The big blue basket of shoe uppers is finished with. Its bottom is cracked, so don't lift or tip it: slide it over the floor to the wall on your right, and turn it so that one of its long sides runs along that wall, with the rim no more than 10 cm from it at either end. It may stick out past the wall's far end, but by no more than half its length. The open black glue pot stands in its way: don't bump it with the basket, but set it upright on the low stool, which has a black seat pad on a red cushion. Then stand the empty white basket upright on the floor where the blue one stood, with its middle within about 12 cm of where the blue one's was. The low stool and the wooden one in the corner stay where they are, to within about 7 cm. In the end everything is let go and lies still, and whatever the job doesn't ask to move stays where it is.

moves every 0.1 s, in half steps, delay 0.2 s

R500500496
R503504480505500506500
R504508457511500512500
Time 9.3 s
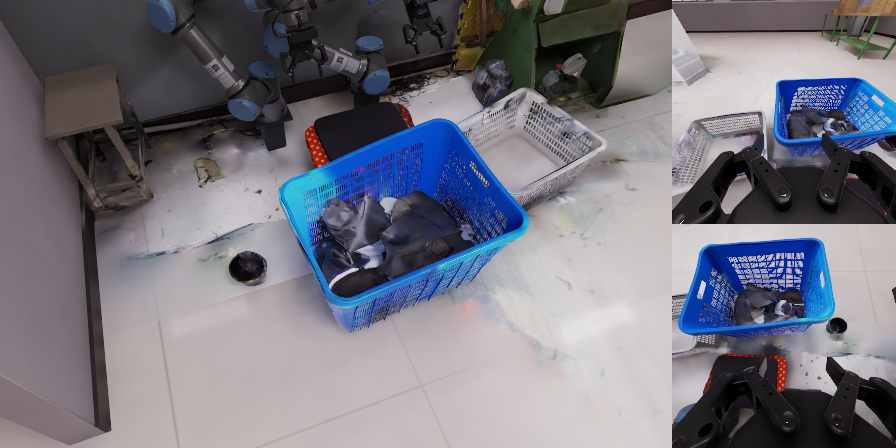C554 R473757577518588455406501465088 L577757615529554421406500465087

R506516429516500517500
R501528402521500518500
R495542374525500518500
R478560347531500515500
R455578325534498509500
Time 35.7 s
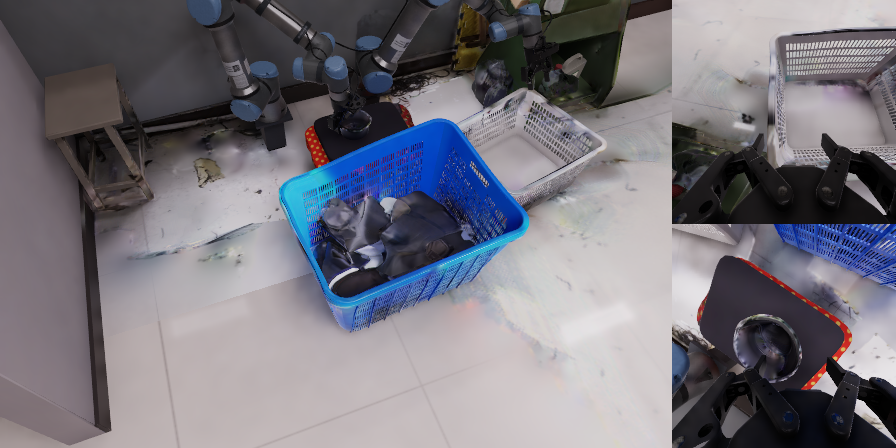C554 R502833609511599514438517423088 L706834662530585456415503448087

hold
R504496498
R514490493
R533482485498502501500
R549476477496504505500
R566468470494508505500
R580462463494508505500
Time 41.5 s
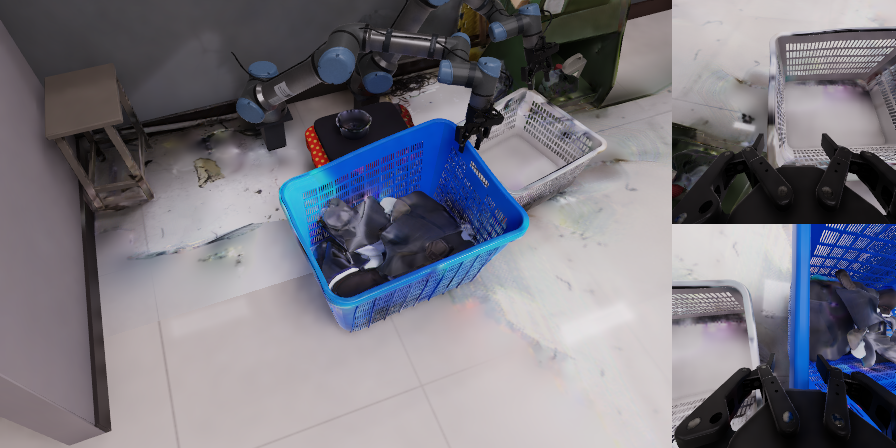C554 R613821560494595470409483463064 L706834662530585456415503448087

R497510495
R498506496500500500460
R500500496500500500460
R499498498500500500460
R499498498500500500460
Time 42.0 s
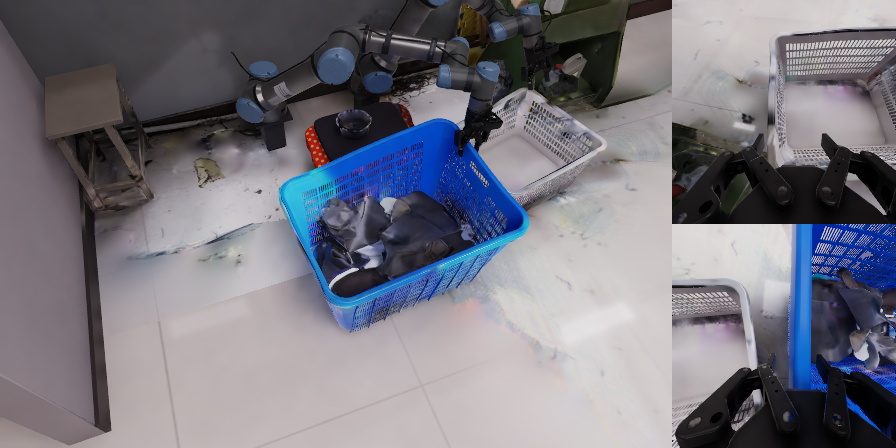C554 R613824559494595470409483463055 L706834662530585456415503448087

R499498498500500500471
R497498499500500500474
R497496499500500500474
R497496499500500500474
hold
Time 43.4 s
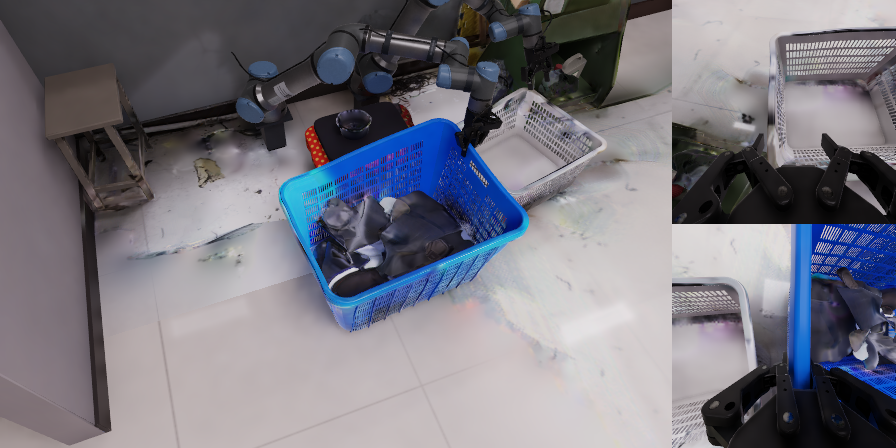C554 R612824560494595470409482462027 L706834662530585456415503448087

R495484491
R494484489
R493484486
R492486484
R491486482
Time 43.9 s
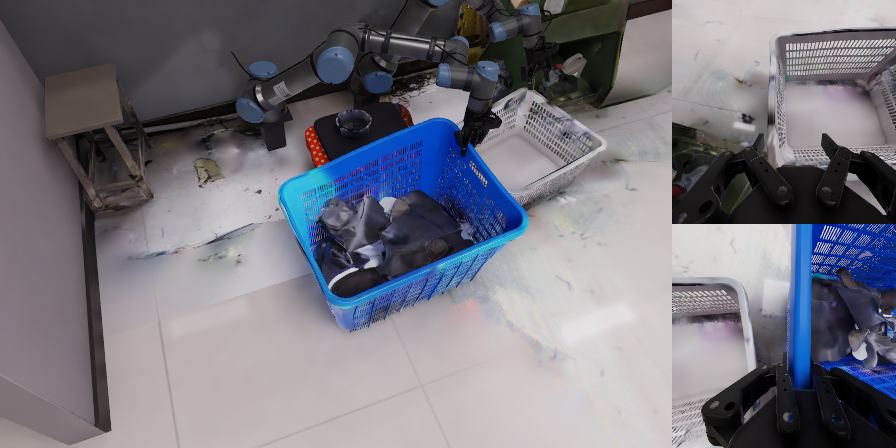C554 R612823559494595470409482462027 L706834662530585456415503448087

R487488480
R486488478
R483490477
R500500500500500500490
R500500500
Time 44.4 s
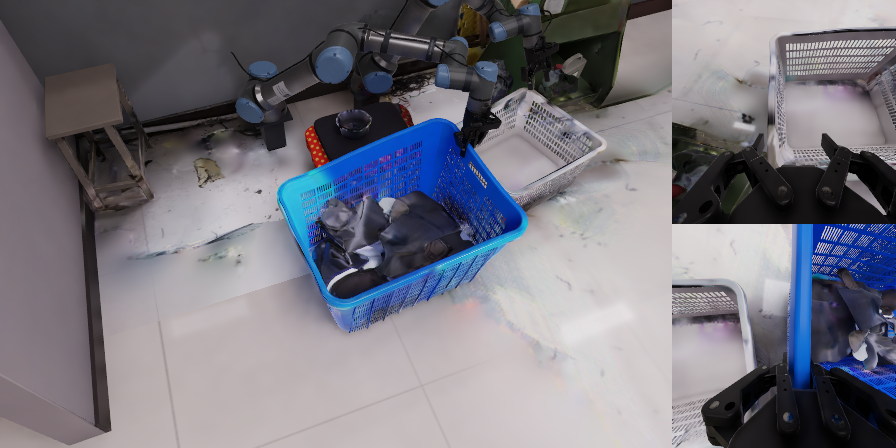C554 R611823559494595471409483462027 L706834662530585456415503448087

R511506512
R507498510
R513498516
R519498524
R517498523
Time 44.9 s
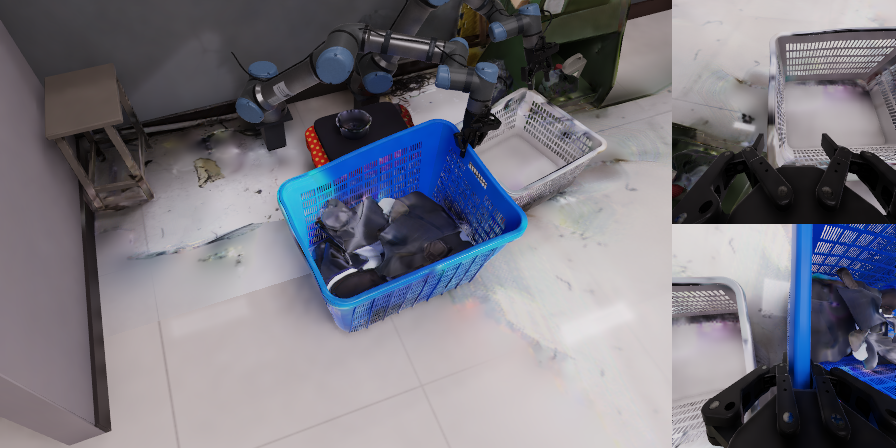C554 R611824559494595470409482462027 L706834662530585456415503448087

R511498517
R509496513
R516498521
R514498518
R520496526
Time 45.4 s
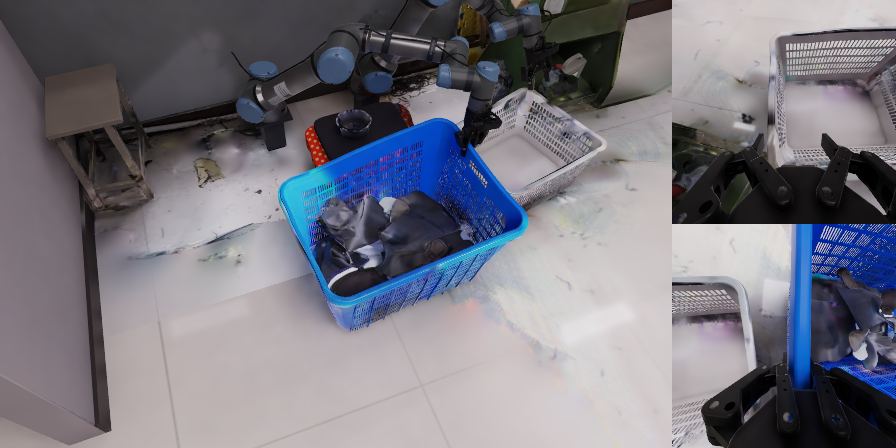C554 R612824560494595470409482463027 L706834662530585456415503448087

R513498520
R518498526
R513498520
R513498520
R510498515
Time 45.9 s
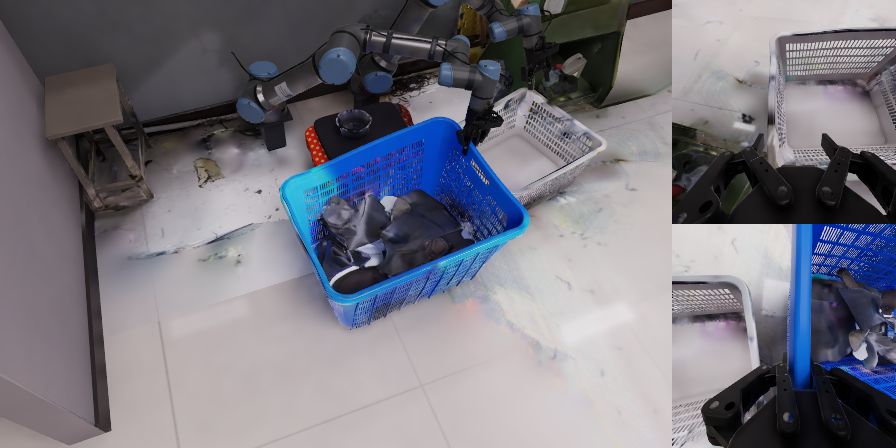C554 R613824561493595470409482463027 L706834662530585456415503448087

R508498511
R508498511
R508498511
R508498511502500499538
R508498511502500499538
R507498510502500499538
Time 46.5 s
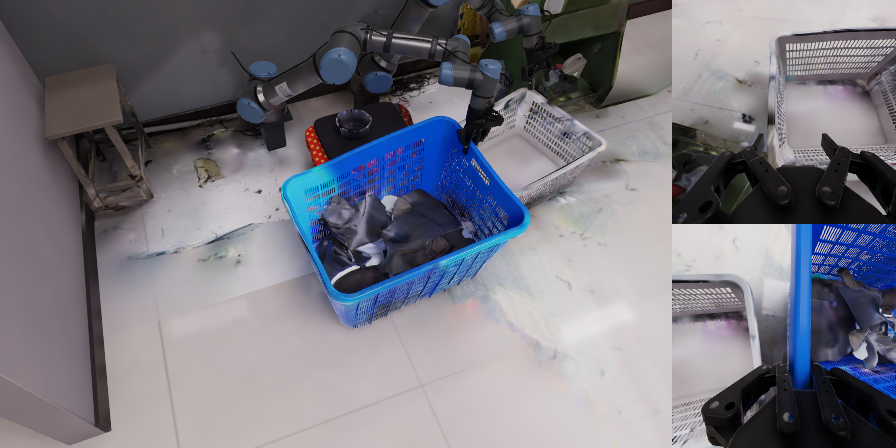C554 R614824563494595470409482463027 L706834662530585456415503448087

R502500504500498500528
R499500498500500500515
hold
R499496498
hold
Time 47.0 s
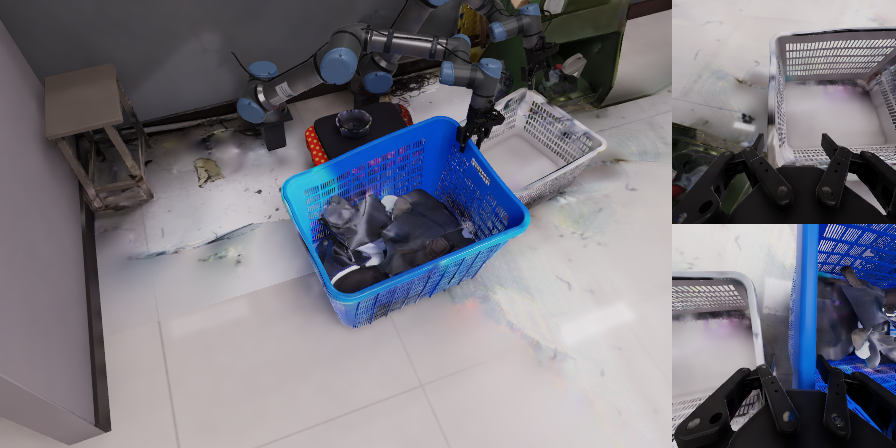C554 R615824564494595471409483462065 L706834662530585456415503448087

hold
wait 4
R502488504500500500512
R502476508500500500512
R503468510500500500511
R502468512
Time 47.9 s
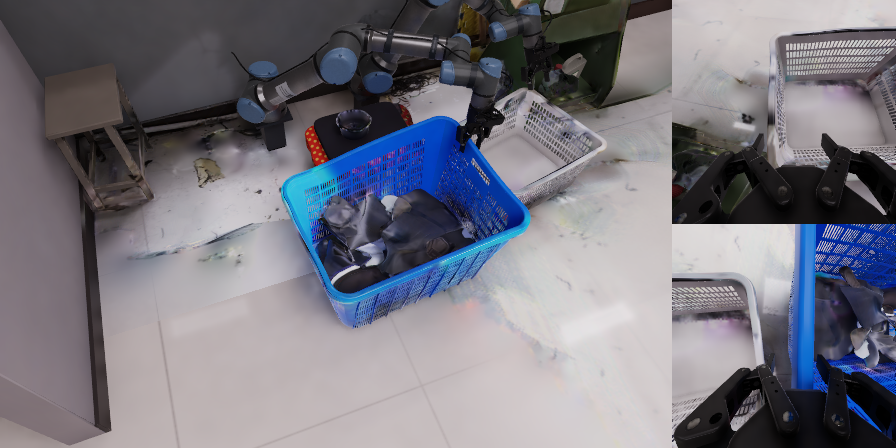C554 R615823564494595471409483462071 L706834662530585456415503448087

R504466512
R503466514
R505466513
R503474510
R503474510500500500512
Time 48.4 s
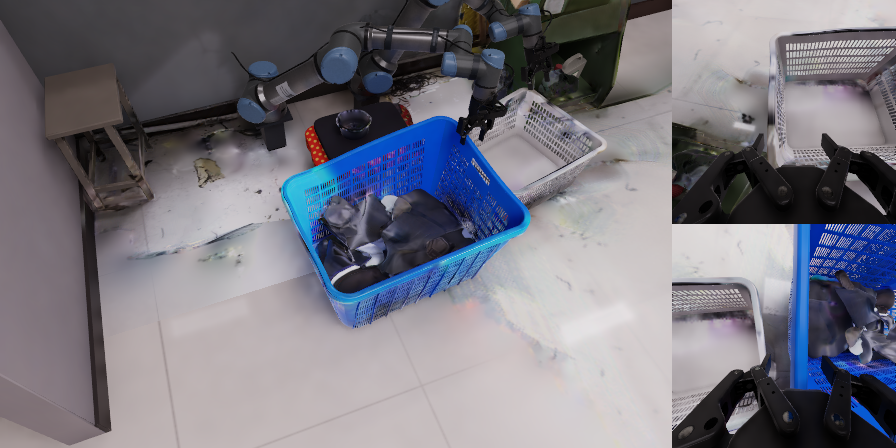C554 R615817566494595471409482462076 L706834662530585456415503448087

R503476510500500500512
R504470512500500500512
R504476512
R503476514
R505474513
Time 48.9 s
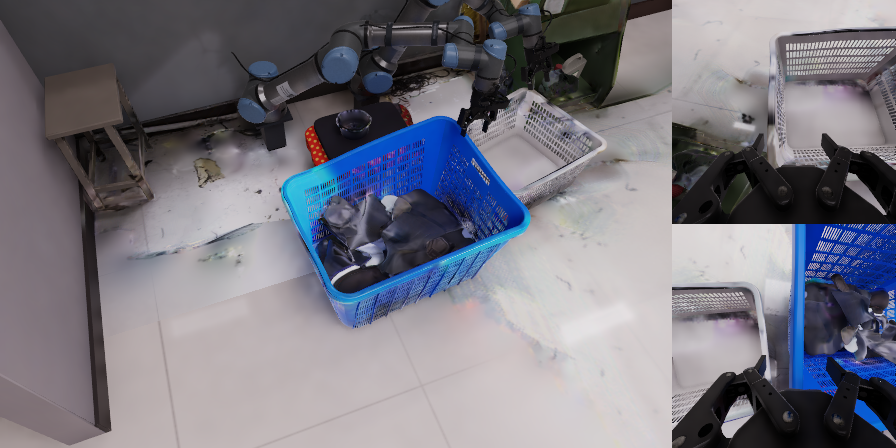C554 R616809568494595471409483462088 L706834662530585456415503448087

R504474512
R503482510
R501496506
R502504504
R501504502
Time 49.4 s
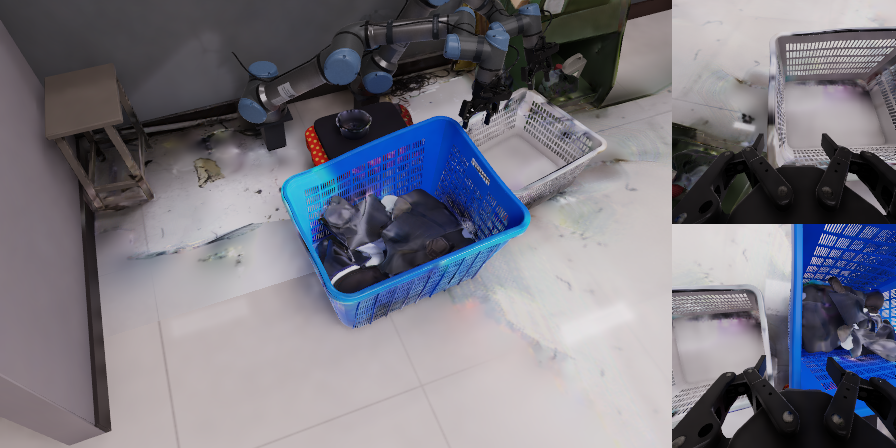C554 R616802570494595471409483462088 L706834662530585456415503448087

R501504502
R501504502
hold
R495500491
R478500458504500498500
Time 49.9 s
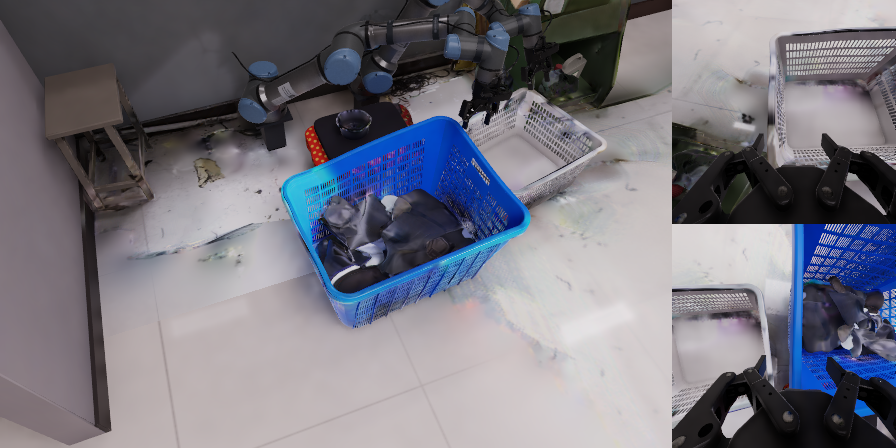C554 R616803570494595471409482462088 L706834662530585456415503448087

R450500409506502495500
R417492359509502491500
R384492326512504489500
R346492301513502486500
R310494288511504483500
R275492291507502478500
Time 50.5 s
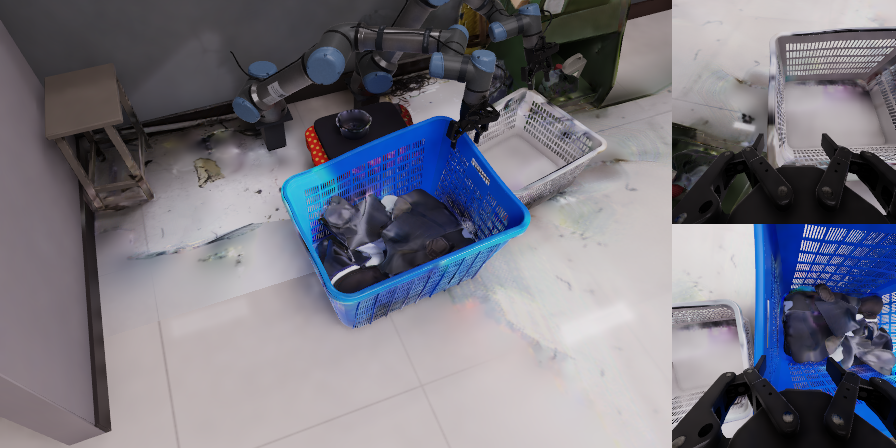C554 R600804544498597477408490463088 L706834662530585456415503448087

R347494368503502485500
R328494380501500486500
R288494376498500483500
R309496395499500485500
R305492417496500484500
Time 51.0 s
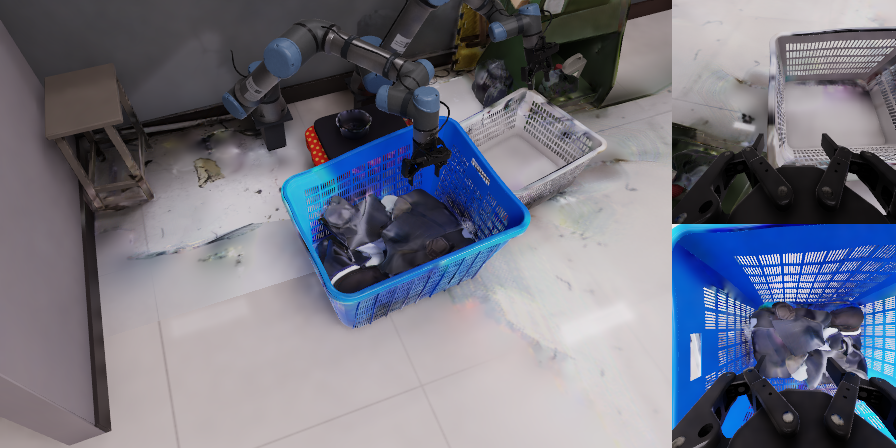C554 R559804507511598482407503464088 L706834662530585456415503448087

R278498427493500483500
R302496437493500486500
R313494463489500488500
R297498475486500487500
R238498482483500484500
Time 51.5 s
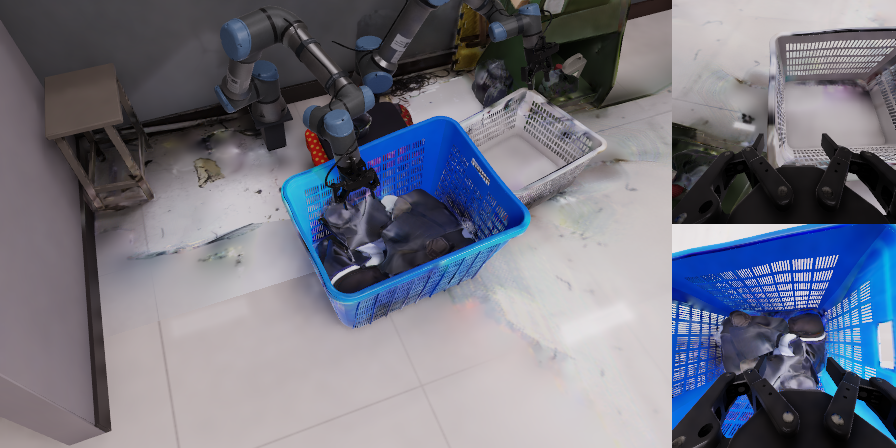C554 R512804488523595478408513463088 L706834662530585456415503448087

R276496503482500487500
R317498517484500490500
R364498522487500493500
R418498516492500497500
R464496505
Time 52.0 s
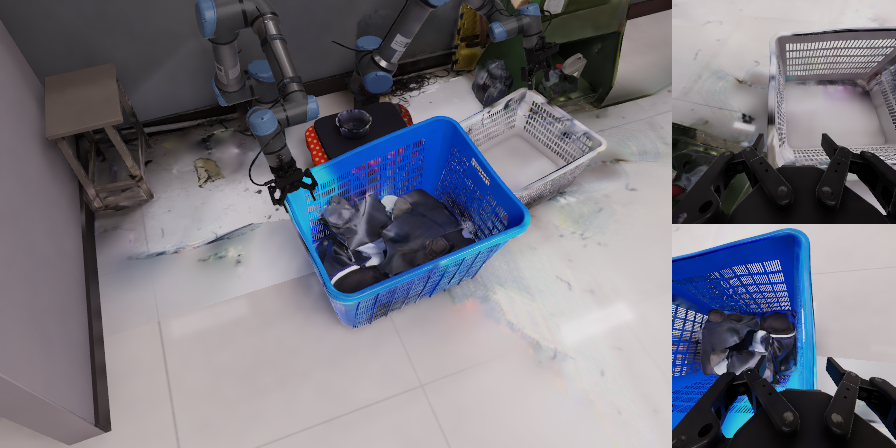C554 R467805487531589468409517462088 L706834662530585456415503448087

R491496500
R497496499
R497496499
R497496499
R498496501
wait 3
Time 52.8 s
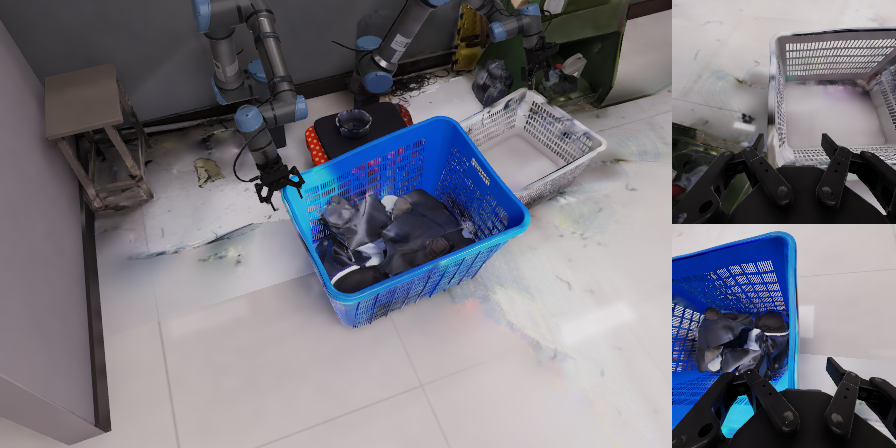C554 R457804488532588465409517461088 L706834662530585456415503448087

hold
R503512496500500500476 L500500500500500500476
R507522492500500500476 L500500500500500500476
R511532487500500500477 L500500500500500500477
R512534489502500499493 L500500500500500500493
